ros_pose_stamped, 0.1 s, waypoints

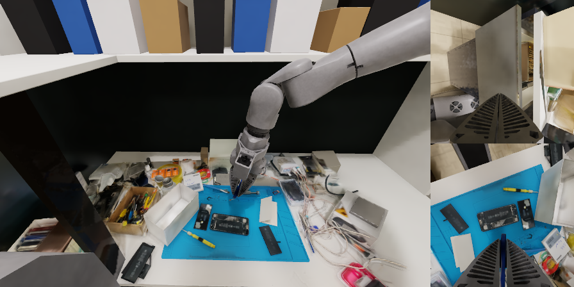R 177 -42 374, 5 15 -99, 40 90 15, 10. L -129 440 195, 71 -3 -71, 71 -3 71, 0. Base. Camera -231 26 831, 84 1 -54, 1 -100 -1
right_pose: {position: {x: 0.1769, y: -0.0417, z: 0.3740}, orientation: {x: 0.207, y: 0.975, z: 0.077, w: 0.007}}
right_gripper: {position: 0.0097}
left_pose: {position: {x: -0.1292, y: 0.4403, z: 0.1953}, orientation: {x: 0.667, y: 0.639, z: 0.264, w: 0.277}}
left_gripper: {position: 0.0000}
base: {forward: 0.0000, left: 0.0000, turn_left: 0.000}

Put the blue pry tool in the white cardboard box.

right_pose: {position: {x: 0.1680, y: 0.0882, z: 0.3815}, orientation: {x: 0.244, y: 0.963, z: 0.115, w: 0.004}}
right_gripper: {position: 0.0037}
left_pose: {position: {x: -0.1293, y: 0.4407, z: 0.1953}, orientation: {x: 0.665, y: 0.639, z: 0.266, w: 0.278}}
base: {forward: -0.0002, left: 0.0000, turn_left: 0.001}
